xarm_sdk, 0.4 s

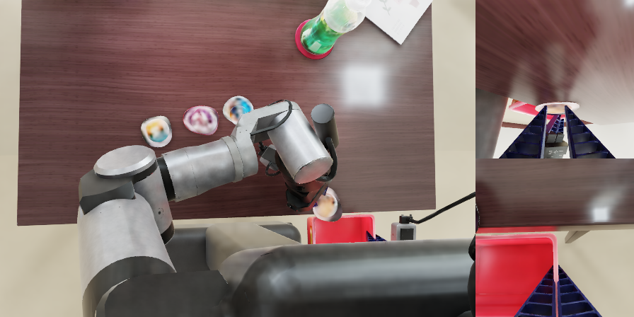R 19 -259 -31, 52 1 -85, 1 -100 0, 5. L 107 -121 13, -33 -42 -84, 78 -63 0, 27. Camera 143 212 865, 6 -18 -98, -2 -98 18
right.set_servo_cartesian([18.9, -259.3, -31.1, -179.7, -31.3, 0.3])
right.set_gripper_position(38)
left.set_servo_cartesian([107.1, -120.9, 13.2, 179.7, 32.4, 51.0])
left.set_gripper_position(221)

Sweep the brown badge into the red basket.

right.set_gripper_position(0)
left.set_servo_cartesian([94.4, -137.5, 12.8, 180.1, 32.1, 48.4])
left.set_gripper_position(220)
